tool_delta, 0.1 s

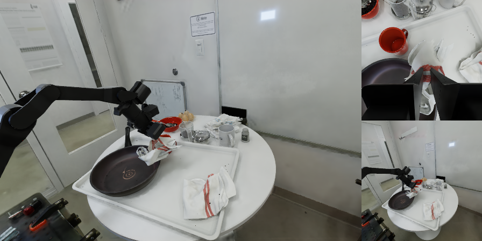R -160 363 638, 32 89 33, 71 1 -70, 7. Camera 554, -6 43 90, 99 14 0

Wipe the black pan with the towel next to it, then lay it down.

R527595519495509506493
